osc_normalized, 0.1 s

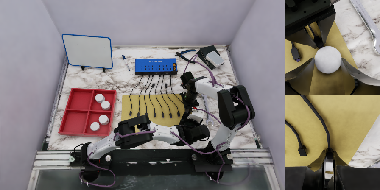R 254 -216 24, 2 1 -100, 14 -99 -1, 12. L 200 -220 32, 85 -34 -41, -38 -93 -2, 48. Camera -162 41 962, 49 0 -87, -1 -100 0

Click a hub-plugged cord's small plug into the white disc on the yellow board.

[0.006, 0.001, -0.004, 0.003, -0.003, 0.000, 1.00, 0.000, 0.000, 0.000, 0.000, 0.008, 0.007, 0.16]
